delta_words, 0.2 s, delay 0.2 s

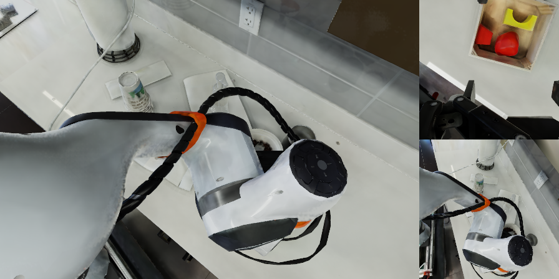R 116 625 104, -2 100 -1, 100 2 1, 84. Camera 820, 0 90 44, 100 0 0

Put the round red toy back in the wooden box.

R left 3 up 1 away 4 tipright 1 close 1
